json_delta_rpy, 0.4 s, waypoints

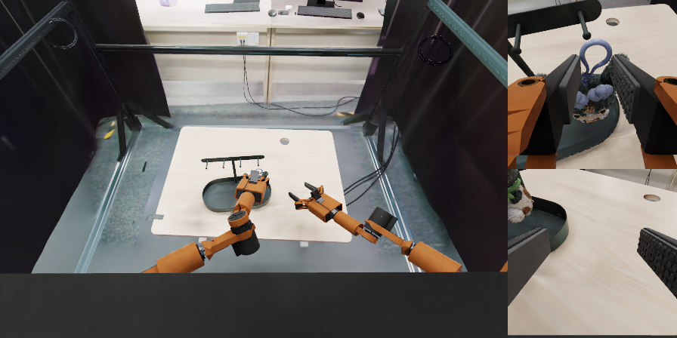R 550 -172 96, 75 51 -42, 56 -83 0, 72. L 556 -14 191, 79 -17 -59, -20 -98 0, 26. Base. Camera 58 -1 933, 58 0 -82, 0 -100 -1

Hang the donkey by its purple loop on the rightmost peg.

{"right": {"position": {"x": 0.0, "y": -0.8, "z": -0.4}, "rotation": {"roll": 0.1, "pitch": -0.1, "yaw": -0.1}}, "left": {"position": {"x": 32.0, "y": 3.9, "z": 0.0}, "rotation": {"roll": -0.1, "pitch": -0.3, "yaw": 0.0}, "grip": 0.30}, "base": {"forward": -0.1, "left": 0.0, "turn_left": 0.1}}
